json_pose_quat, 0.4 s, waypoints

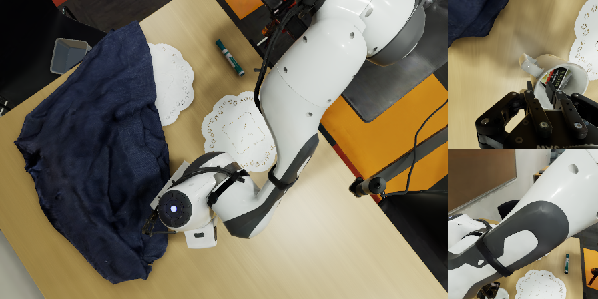R 669 217 84, -17 13 -98, -96 -22 14, 30. Camera 655 226 1129, -9 -11 -99, -79 62 0
{"arm": {"position": [0.669, 0.217, 0.084], "rotation": [0.004, 0.774, -0.624, -0.107], "gripper": 0.030}}

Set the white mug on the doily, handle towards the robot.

{"arm": {"position": [0.675, 0.220, 0.080], "rotation": [-0.006, 0.774, -0.625, -0.102], "gripper": 0.017}}
